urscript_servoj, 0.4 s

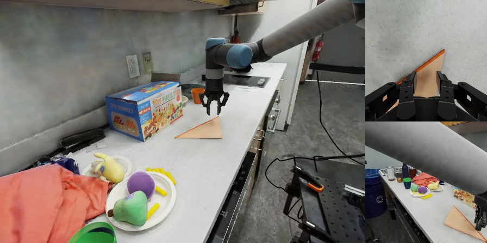R joints -221 -66 93 -117 -90 28, 560 -302 59, 0 1 -100, -93 -36 0, 33. Camera 422 457 402, 32 -83 -46, -94 -33 -5
servoj([-3.8500, -1.1516, 1.6199, -2.0353, -1.5707, 0.4925])
rq_move(155)

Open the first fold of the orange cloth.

servoj([-3.8795, -1.1446, 1.6393, -2.0637, -1.5705, 0.5764])
rq_move(154)
